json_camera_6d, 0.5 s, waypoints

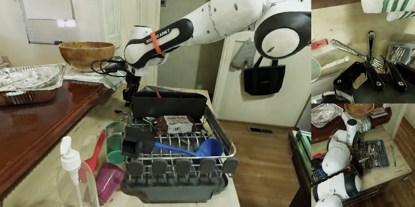R -126 -5 857, -21 85 48, 29 -41 86, 30. Camera 454, 4 -89 -45
{"arm": {"position": [-0.126, -0.005, 0.857], "rotation": [-0.933, -0.320, 0.162, 0.292, -0.414, 0.862], "gripper": 0.030}}

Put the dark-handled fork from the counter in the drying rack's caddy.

{"arm": {"position": [-0.140, 0.041, 0.881], "rotation": [-0.933, -0.315, 0.172, 0.299, -0.417, 0.858], "gripper": 0.030}}
